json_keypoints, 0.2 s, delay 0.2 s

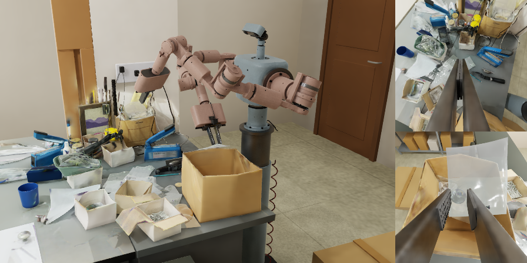R 331 241 277, -1 71 -71, 100 4 2, 23. L 602 -11 432, 25 -54 -80, -90 -43 1, 0. Camera 942 1678 899, -32 -88 -34, -94 34 0
{"right": {"points": [332.6, 156.2, 362.2, 309.6, 239.9, 276.6, 352.8, 241.7, 277.7]}, "left": {"points": [571.5, 53.9, 528.7, 592.9, -15.0, 432.3, 610.9, -6.3, 432.2]}}

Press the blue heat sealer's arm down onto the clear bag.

{"right": {"points": [326.7, 171.3, 357.8, 313.7, 257.2, 274.5, 333.7, 257.8, 274.4]}, "left": {"points": [572.0, 55.3, 527.0, 593.6, -13.5, 430.6, 611.6, -4.8, 430.5]}}
